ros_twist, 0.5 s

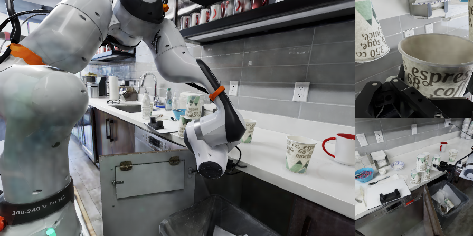R 652 24 96, 83 54 12, -55 82 12, 75. Camera 4 -441 297, 63 75 -21, 77 -64 3

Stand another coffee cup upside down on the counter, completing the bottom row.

twist: {linear: {x: -0.007, y: 0.018, z: -0.016}, angular: {x: -0.02, y: 0.00, z: 0.00}}
gripper: {position: 0.075}
